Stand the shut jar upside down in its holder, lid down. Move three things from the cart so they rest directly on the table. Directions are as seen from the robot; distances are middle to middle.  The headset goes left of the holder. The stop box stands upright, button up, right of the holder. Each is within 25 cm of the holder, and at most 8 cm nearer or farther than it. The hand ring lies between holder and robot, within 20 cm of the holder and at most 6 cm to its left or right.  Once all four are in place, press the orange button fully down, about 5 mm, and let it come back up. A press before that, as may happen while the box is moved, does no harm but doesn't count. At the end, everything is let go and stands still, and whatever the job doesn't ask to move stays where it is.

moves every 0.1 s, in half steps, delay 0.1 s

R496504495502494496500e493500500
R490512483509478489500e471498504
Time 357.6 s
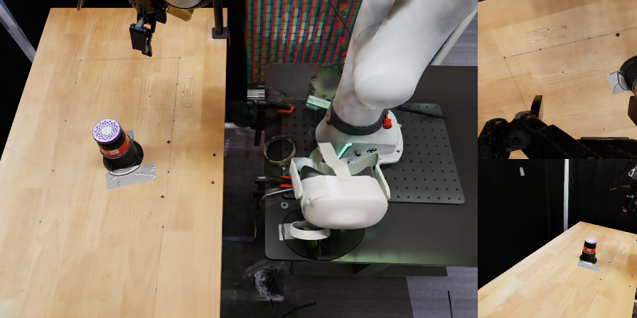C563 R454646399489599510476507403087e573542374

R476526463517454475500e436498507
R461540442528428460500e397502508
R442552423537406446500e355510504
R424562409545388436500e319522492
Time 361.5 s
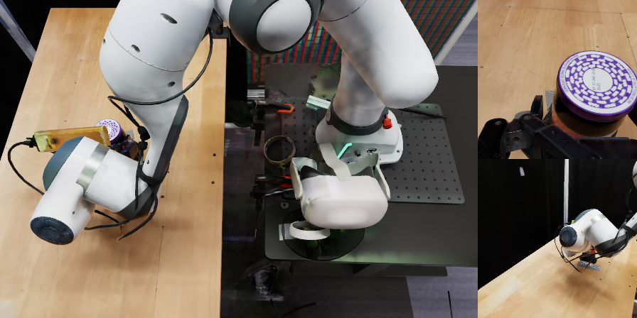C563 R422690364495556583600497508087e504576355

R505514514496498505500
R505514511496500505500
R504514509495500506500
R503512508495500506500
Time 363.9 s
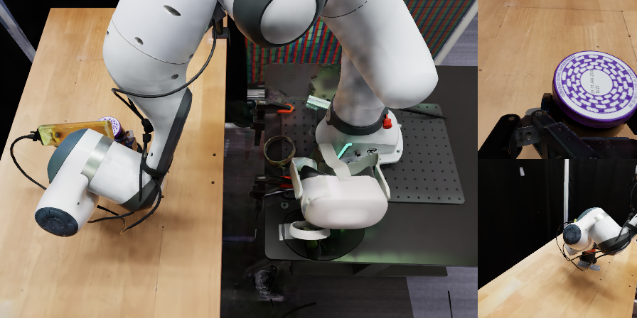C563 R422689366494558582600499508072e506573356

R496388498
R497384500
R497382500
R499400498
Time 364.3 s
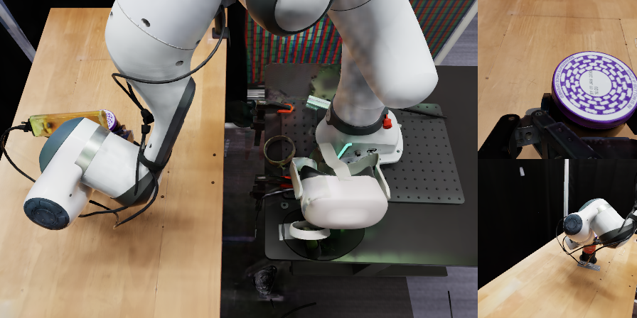C563 R422681366494559581600500508072e510569357

R500418500
R502436499
R502446499
R502450499
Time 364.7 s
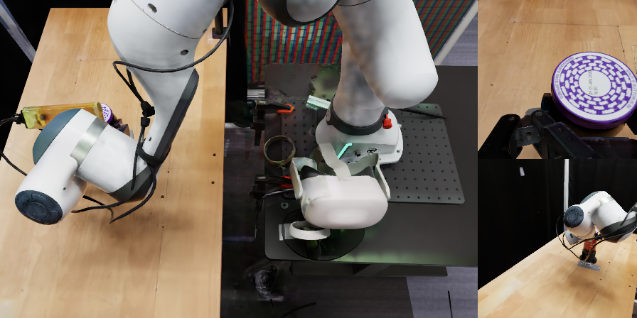C563 R422676366493559581600500508072e512566358

R502450499
R502454499
R502464499
R503482498
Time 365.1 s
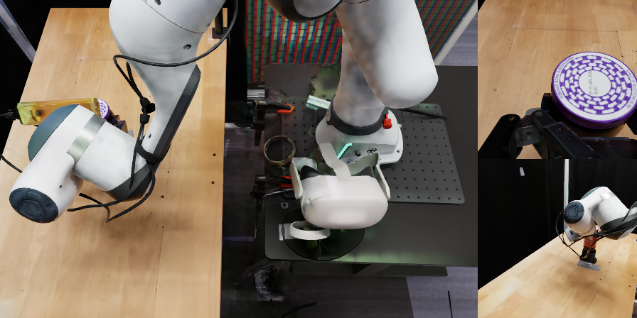C563 R422671366493558581600501508072e514565358

hold
R503512500
R501514502
R500514500
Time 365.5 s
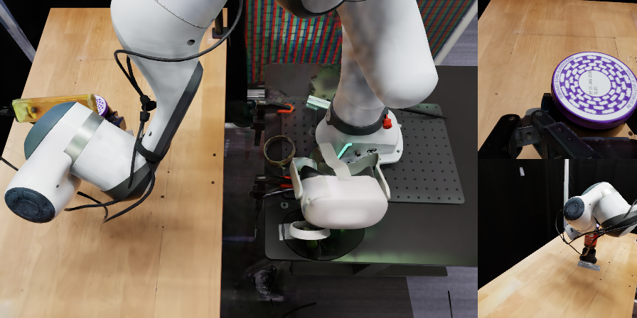C563 R422668366493557582600500509072e515564358

R500514500
R499510498
R497506500
R496502498
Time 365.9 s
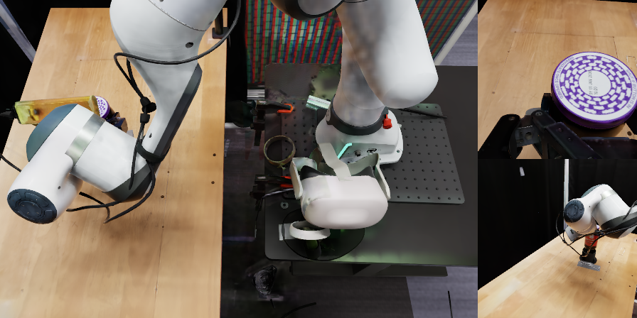C563 R422670366494557582600499509072e514564358

R496500498
R496498498
hold
hold
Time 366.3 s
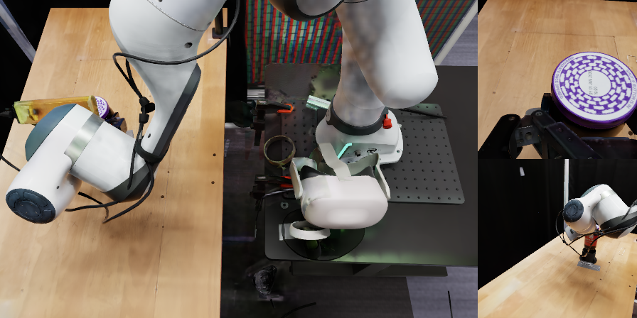C563 R422670366494557582600499508072e514564358

hold
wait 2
R516502501484500499490
R531502505467500499490
R557502513453498497490
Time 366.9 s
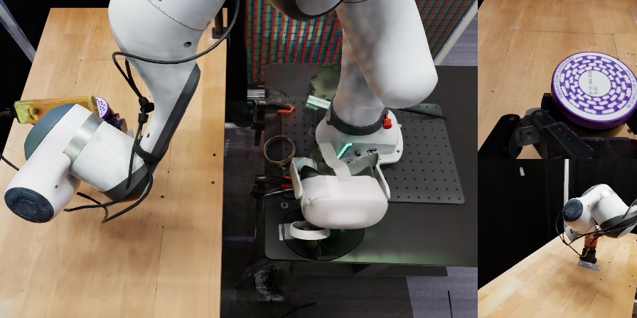C563 R422671365495560580600499507072e515564359

R582494527447496499490
R580484529460494499490
R595488530463494500490
R605498523463494500490
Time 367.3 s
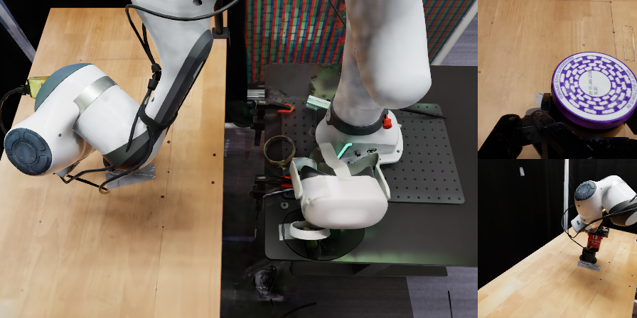C563 R428673368498576565600498506072e522557366

R598504516466494500490
R601514521461494501490
R602520522454494501490
R580514519464494504490
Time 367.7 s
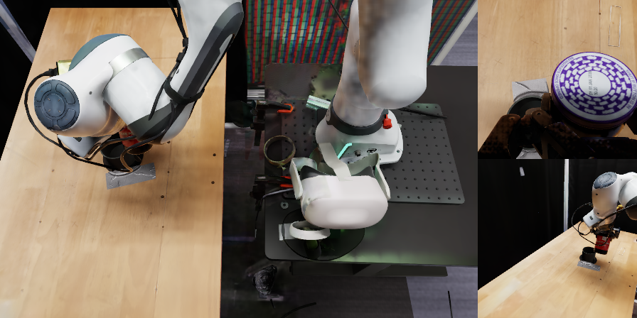C563 R440676370500587550600497506072e532550370

R570522518461496504490
R562532514456496504490
R552542507448496503490
R544546510446498504490
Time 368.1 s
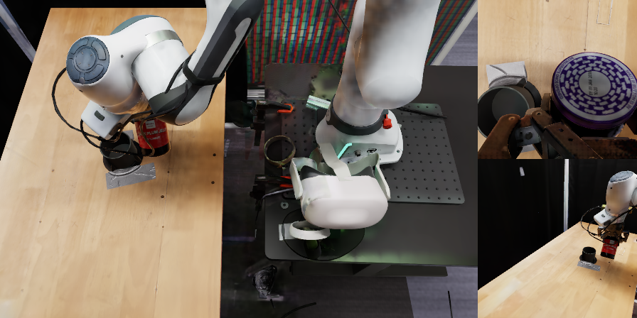C563 R449682371501595530600496507072e539547372

R529544509446498504490
R517542507447498506490
R508542504447498506490
R501546502449500505490
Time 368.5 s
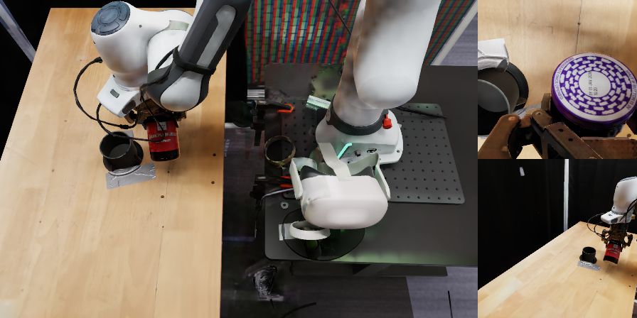C563 R453689370504600501600496508072e539547375

R498552504449500505490
R495556504451500504490
R490554503450500502490
R488552501448500500490
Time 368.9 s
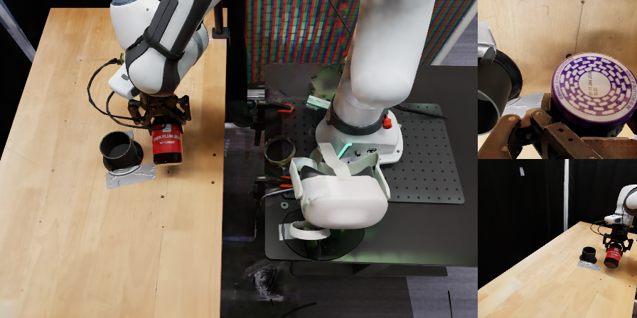C563 R455696370504597474600498508072e534550379

R489548498446500500490
R487546499444500498490
R488538501460500499490
R488532501476502500490
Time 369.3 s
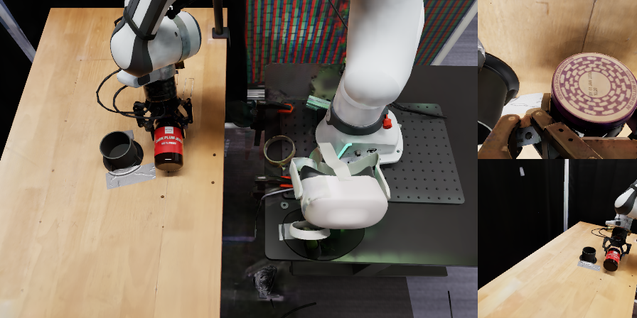C563 R455703369505587450600499509072e525555387

R490522497488502501490
R496510491
R500500493497500500515
R503498498497500500515
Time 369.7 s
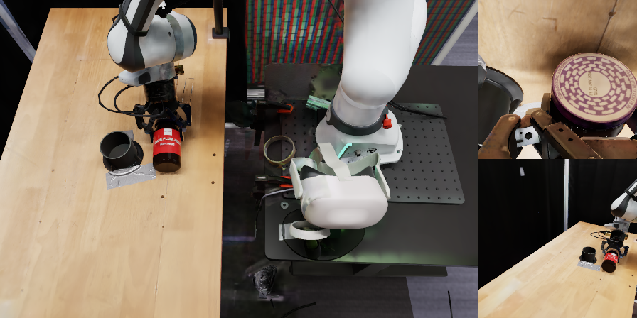C563 R453707369505583444600500509072e520559391

R506498501500502500515
R508500504500502500511
R512504506
R514504505
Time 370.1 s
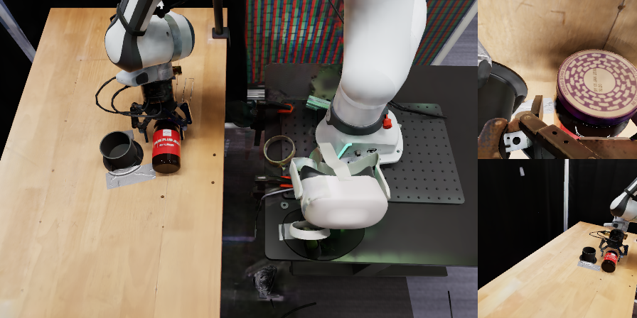C563 R452707369505582444600500509087e520559391

R514504505
R514504505
R511504505
R507502503
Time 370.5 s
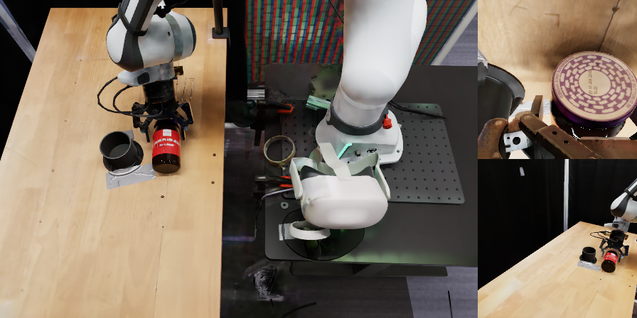C563 R453707369505582443600500509087e520559392

R502500503
hold
R500498500518500502500
R499496496535500504500
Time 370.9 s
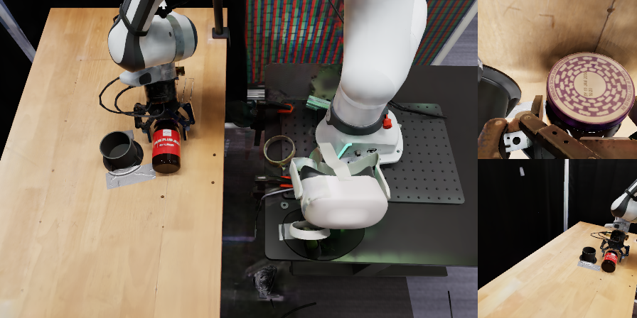C563 R453707369505582443600500509087e520559391

R501494492550500504500
R504490482560500504500
R506488481562500504500
R507488485562502504500
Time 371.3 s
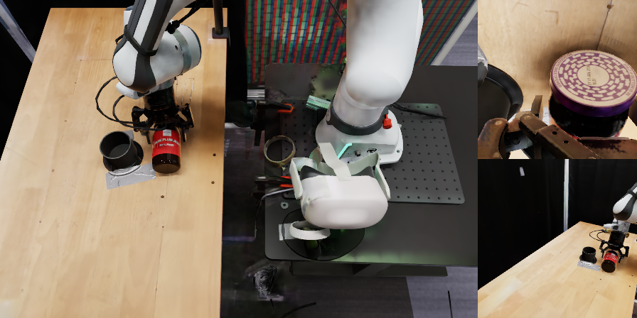C563 R453708368503592462600500509087e522556384

R505488489561502505500
R503490493561504505500
R501492492560504508500
R497494490559504509500
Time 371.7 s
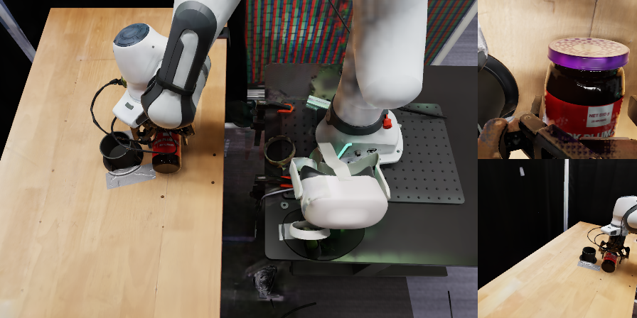C563 R454707367503600493599498510087e526553374

R497496485557504511500
R494498485557504511500
R493500487557504508500
R489500491560504508500
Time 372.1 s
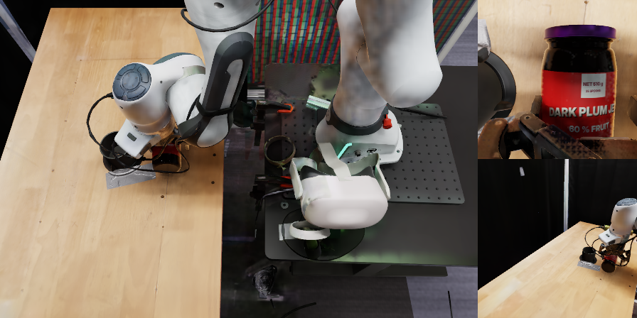C563 R456706364499598521599499510087e528553365

R483504493562502507500
R475508493563502509500
R471512494564502510500
R468514493565500512500
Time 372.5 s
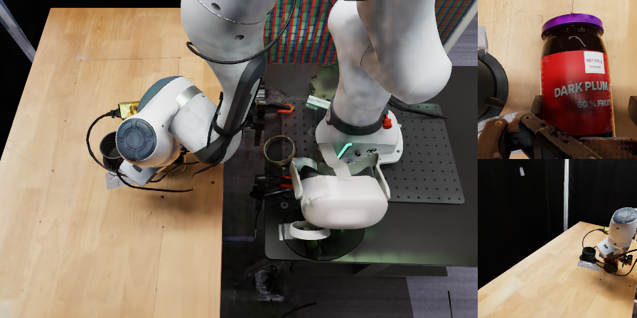C563 R458704363498589546600497509087e528555356

R467514492565500512500
R466516490565498512500
R464514491550498511500
R464514494533498511500
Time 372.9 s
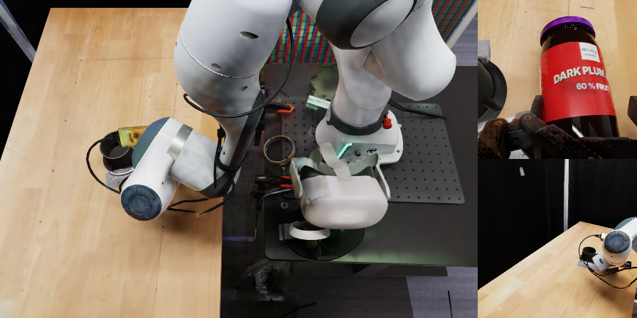C563 R459705361497572569600496508087e525561345

R464512499520498510500
R465504503513498508500
R468500503510498507500
R468498501509498509500
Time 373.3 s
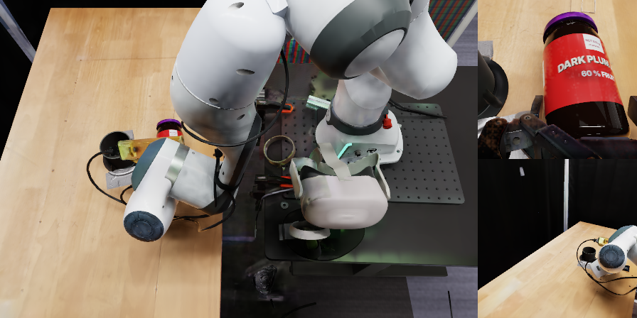C563 R458706361496566575600496508087e523565339

R474502499507498507500
R484506499504500505500
R494506499
R499504498
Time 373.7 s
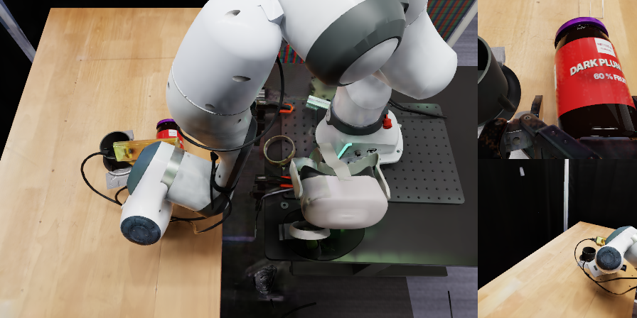C563 R454706361494564577600499508087e522566338

hold
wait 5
R506498498508496501500
R513498498518492502500
R513500498518492502500
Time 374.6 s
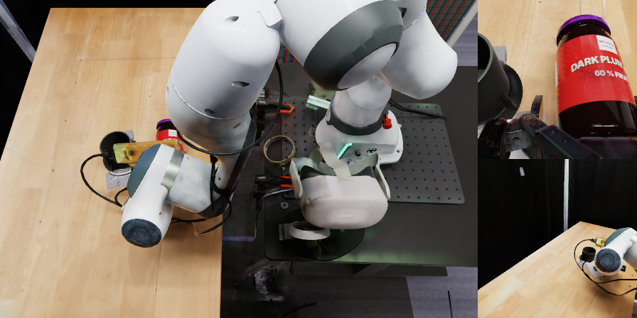C563 R454706361493562578600500509087e522567337

R512504499513496501500
R507506503507498500460
R500504507504500499460
R499500508503502500460
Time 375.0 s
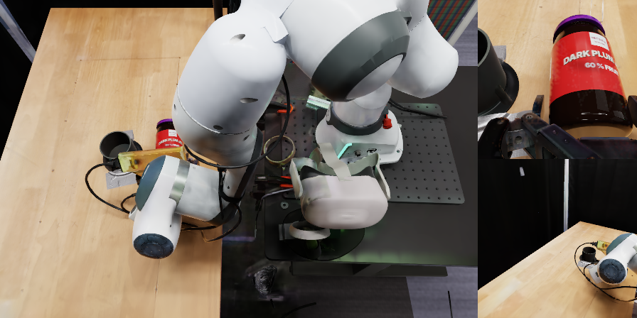C563 R456706360490558581599500512080e523569334

R499500506502502499460
R498502504502500499460
R498502504502500499460
R500502503502500499460
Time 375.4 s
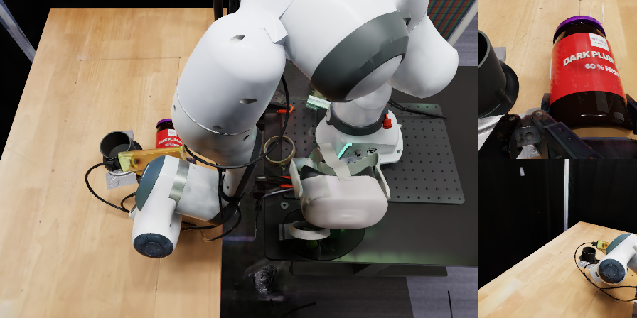C563 R456706360490558581599500512071e523569334

R500502503
hold
hold
hold
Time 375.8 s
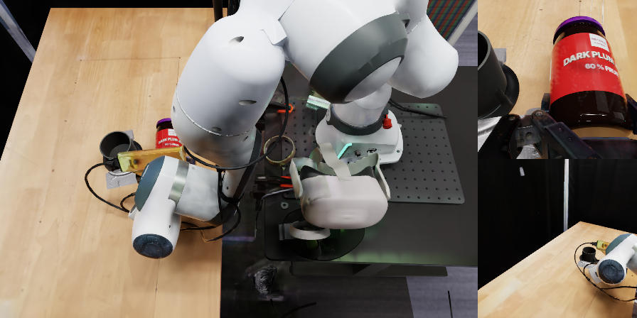C563 R455706361490557582599500512071e522569335

R501498502
R501494502
R502478499483500497490
R502462496466500495490
R503438493451500494490
R510416490438500493490
R516398488433500492490
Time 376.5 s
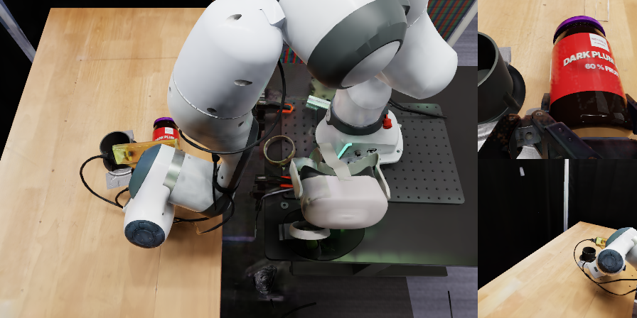C563 R453705361492565576599499511071e523565340

R522388486433500492490
R520388483432498495490
R516394481432496495490
R505402479433496496490
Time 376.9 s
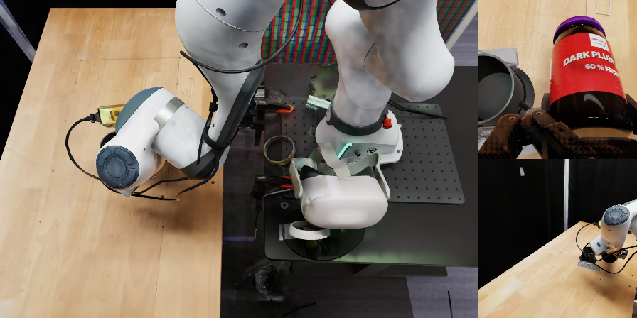C563 R451693361496584554600498509071e531553355

R498408480433496496490
R482416481434496498490
R470420482434496501490
R452428485435496502490
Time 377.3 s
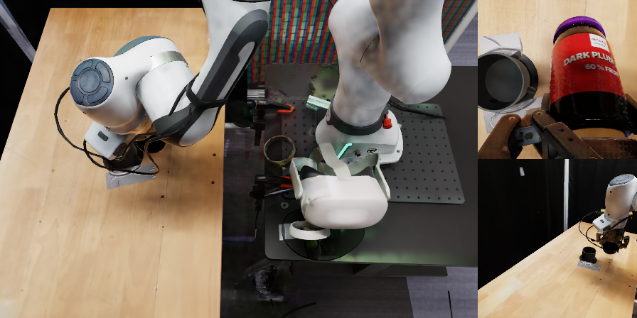C563 R450683360502596527599495509071e539547366

R439430487436496504490
R420436489439496505490
R410440491441496503490
R430454492458496503490
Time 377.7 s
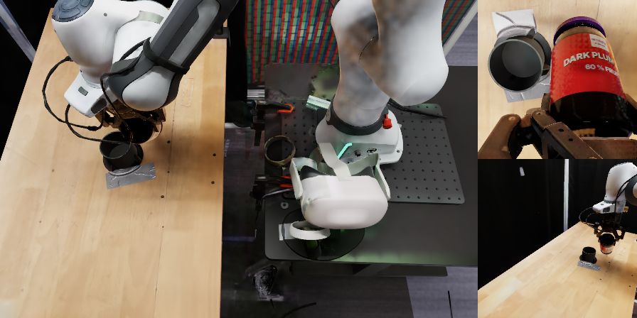C563 R443676360504600497599497510071e540547370

R427466491461496504490
R430474489462496503490
R433476486464496501490
R434478491464498501490
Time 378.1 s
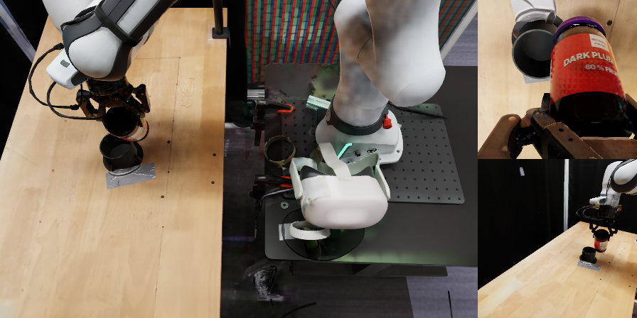C563 R435673361505597477599497511071e535549370

R440482492464498501490
R446484490467498502490
R452482488470498502490
R461482486478498504490
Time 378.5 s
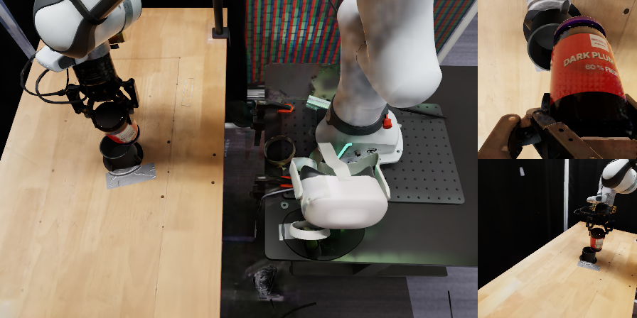C563 R430673361507593463599497511071e528552370

R464484484476498505490
R466486480471498504490
R467488482465500503490
R468490486468500503490
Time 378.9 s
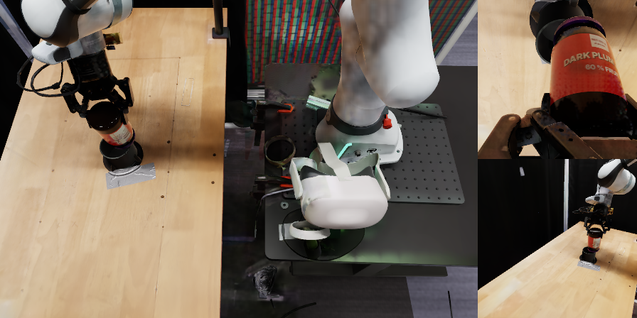C563 R427673361508588453599497512071e523555371

R470488489476500505490
R475488486486500505490
R478486484492500506490
R480486482493500507490
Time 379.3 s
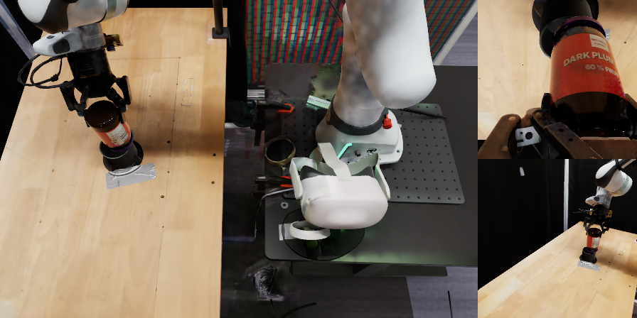C563 R425674361509583446599497511071e520557373

R483486483493500507490
R484486485493500507490
R486486491495500506490
R489486495
